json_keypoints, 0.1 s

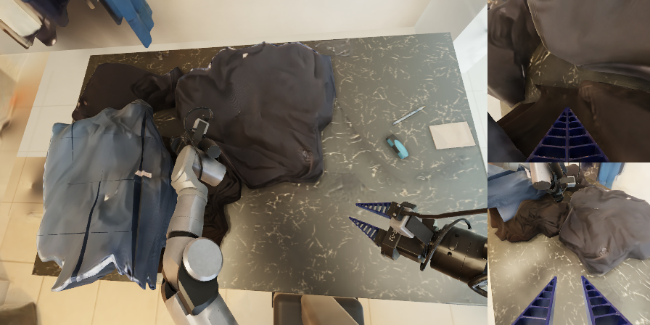R 363 19 276, 42 75 -52, 87 -49 0, 35. L 612 541 90, 54 46 -71, -20 -75 -63, 0. Camera 296 205 896, 29 13 -95, 4 -99 -13
{"right": {"points": [312.8, -70.9, 337.8, 338.6, 32.3, 275.8, 386.8, 5.5, 275.7]}, "left": {"points": [546.9, 486.7, 174.8, 609.7, 534.0, 83.6, 613.7, 548.9, 96.3]}}

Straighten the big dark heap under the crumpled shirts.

{"right": {"points": [312.9, -71.0, 337.8, 338.1, 32.7, 276.0, 387.5, 5.2, 275.9]}, "left": {"points": [539.3, 480.8, 169.1, 600.9, 528.1, 77.0, 605.1, 543.0, 89.6]}}
